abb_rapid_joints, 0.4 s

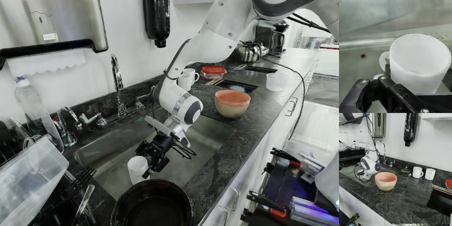R joints 4 44 10 -114 95 130 23, 550 301 72, 13 86 -49, 99 -16 -1, 70. Camera 152 579 570, 57 -66 -49, -76 -64 -3
MoveAbsJ [4.4,44.5,9.7,-113.7,95.0,130.2,22.8], vmax, fine, tool0;
g_MoveTo 69.9;

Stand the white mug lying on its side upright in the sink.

MoveAbsJ [3.6,48.7,10.4,-111.0,98.5,129.4,19.1], vmax, fine, tool0;
g_MoveTo 30.6;
